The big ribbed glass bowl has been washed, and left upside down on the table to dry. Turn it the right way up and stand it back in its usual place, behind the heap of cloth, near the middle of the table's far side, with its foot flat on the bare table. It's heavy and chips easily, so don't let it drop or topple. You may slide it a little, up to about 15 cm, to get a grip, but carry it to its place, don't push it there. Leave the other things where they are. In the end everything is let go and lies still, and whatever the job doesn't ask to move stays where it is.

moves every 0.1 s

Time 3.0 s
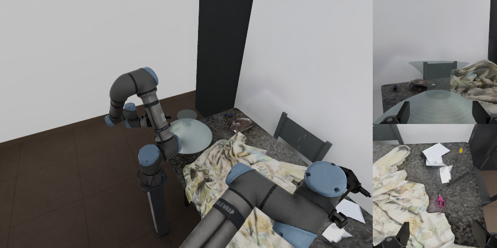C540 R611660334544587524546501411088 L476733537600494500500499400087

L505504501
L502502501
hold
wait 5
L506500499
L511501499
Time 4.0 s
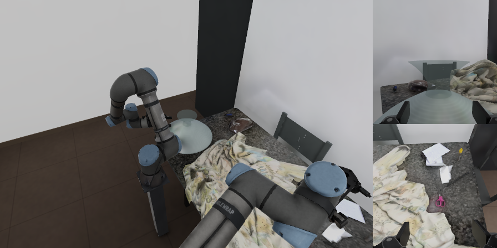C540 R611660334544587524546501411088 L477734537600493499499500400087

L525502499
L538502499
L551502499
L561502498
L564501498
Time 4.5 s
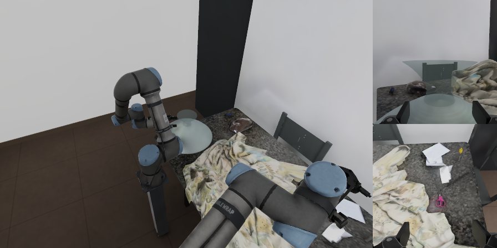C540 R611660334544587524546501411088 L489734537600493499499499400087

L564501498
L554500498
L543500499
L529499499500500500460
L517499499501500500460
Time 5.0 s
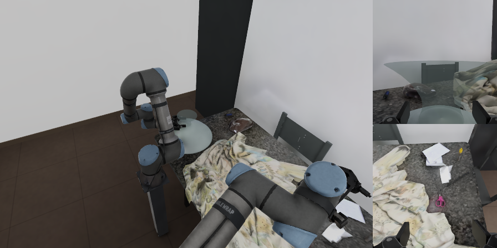C540 R611660334544587524546501411088 L504734537600493499499500400087

L509499499501500500460
L505500499
L502500499500500500460
L501500499500500500460
L501500499500500500460
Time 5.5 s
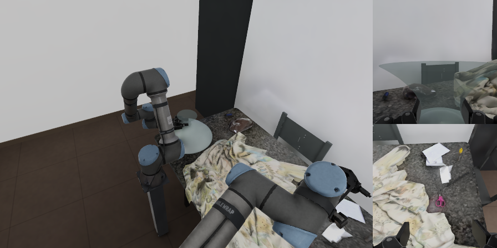C540 R611660334544587524546501411088 L506734537600493499499500400059

L501500499500500500460
L501500499500500500460
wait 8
L500495499
L500491499
L500479500
L500467500
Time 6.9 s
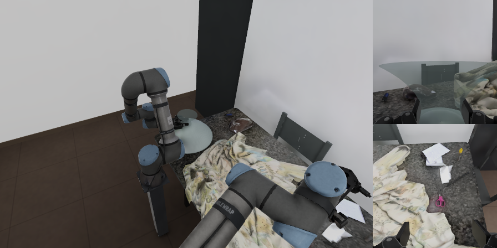C540 R611660334544587524546501411088 L506732537600493499499500400059

L500452500
L500441500500500501490
L501430501500500502490
L502423501500500503490
L504418501500500504490
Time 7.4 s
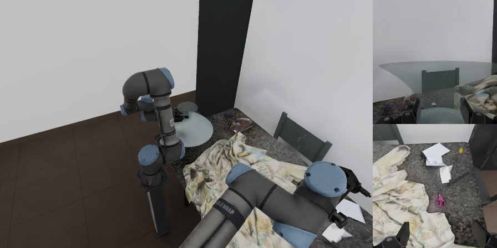C540 R611660334544587524546501411088 L506715537600494499499500400059

L507415501500501504490
L512416500500500504490
L517417500500500504490
L526423499500500504490
L533428498500500503490
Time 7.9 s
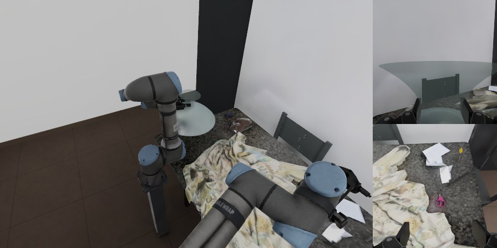C540 R611660334544587524546501411088 L510691538600498499499500400059

L545437496
L554444494500499501490
L566453491
L575460488
L586468485
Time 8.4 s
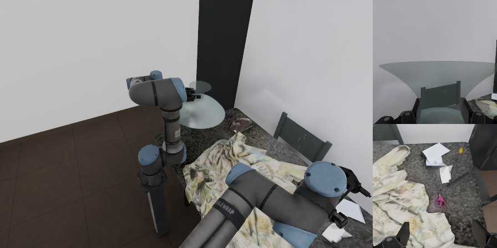C540 R611660334544587524546501411088 L527675536600499500500500400059

L593474483
L599480481
L602485479
L600489479
L598492479
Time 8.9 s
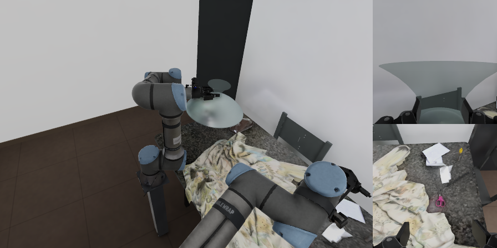C540 R611660334544587524546501411088 L557670531600500500500500400059

L589493480
L581495482
L567496485
L556497487
L540497491
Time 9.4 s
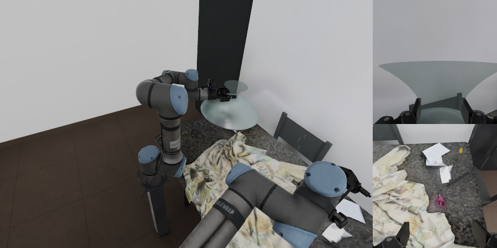C540 R611660334544587524546501411088 L580669526600500500500499400059

L528497494
L517497497
L509497499
L505497500
L502497500
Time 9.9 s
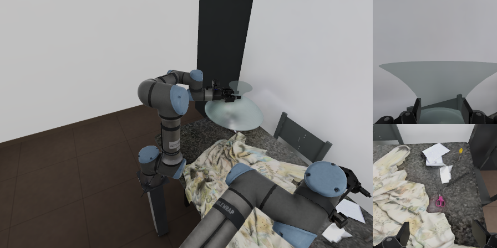C540 R611660334544587524546501411088 L586669524600500500500499400059

L501497500
L500497500
L500497501
L500497501
L500498500
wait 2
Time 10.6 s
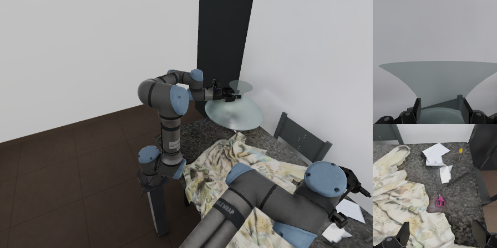C540 R611660334544587524546501411088 L586668524600500500500500400059

hold
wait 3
L501501500498500501490
L502500499496500500490
L506499498492501501490
L510497497488501500490
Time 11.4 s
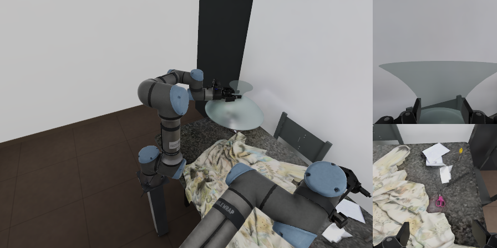C540 R611660334544587524546501411088 L586668524600500500500497400059

L515496495482503500490
L519495493477504500490
L524494490471505501490
L528494489466506502490
L533495487461507503490
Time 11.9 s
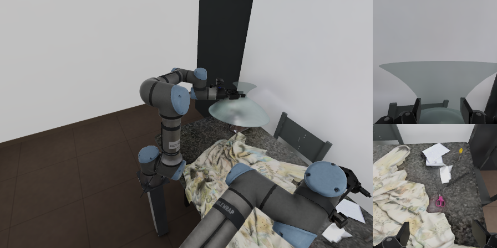C540 R611660334544587524546501411088 L592666521600500496496472404059

L537496485456507503490
L542498483451508505490
L545499482448509506490
L548500481444509508490
L550500480441510509490
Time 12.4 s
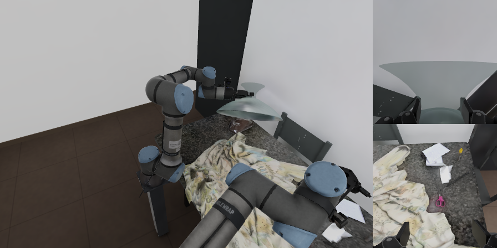C540 R611660334544587524546501411088 L605665516599501487491428431059

L553500478438510511490
L555500477436511513490
L556501476435511515490
L557501476435511517490
L558501475435511519490
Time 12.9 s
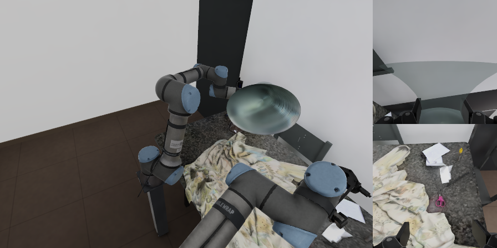C540 R611660334544587524546501411088 L621665510597501475499400491059

L558501475435511520490
L558501476437510522490
L557502476438510523490
L555506476441510524490
L554509477443510525490
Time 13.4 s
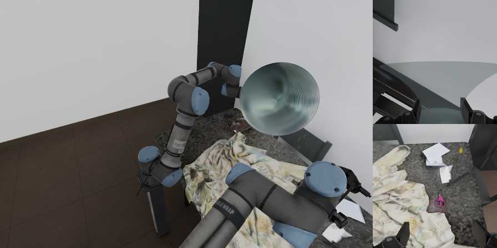C540 R611660334544587524546501411088 L638666503593502464523418553059

L551516477447509525490
L549521478450509524490
L545529480454508523490
L543534481458507522490
L538541483463506521490
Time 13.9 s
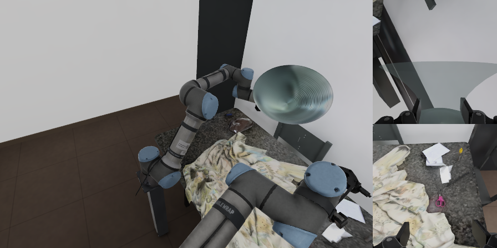C540 R611660334544587524546501411088 L653673497589504454544462581059

L535547484467506519490
L530553486473505517490
L527557488477505514490
L522561491483504511490
L517564492488503508490
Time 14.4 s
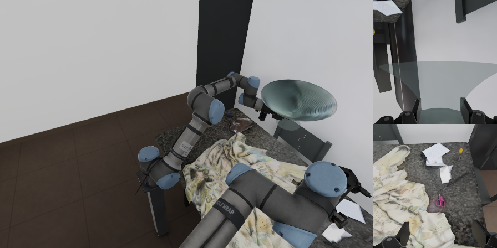C540 R611660334544587524546501411088 L661688493586505448552494585059

L512567495492502505490
L508569496496502503490
L504571497498501502490
L502571498
L501570498
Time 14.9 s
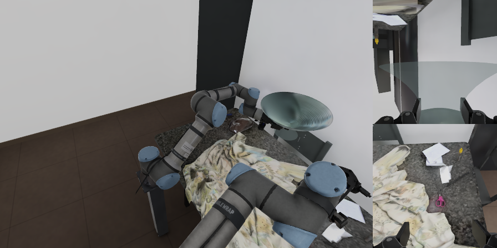C540 R611660334544587524546501411088 L664709492585505447553500585059

L500569499
L500566499
L500564499
L500560499501500501490
L500556499501500502490
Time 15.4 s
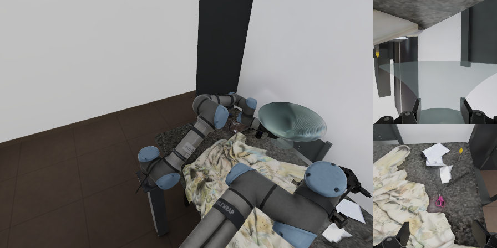C540 R611660334544587524546501411088 L664728492585506447553500585059

L500553499502500504490
L500550500503500505490
L500543500504500507490
L500539500505501507490
L500531499505501507490
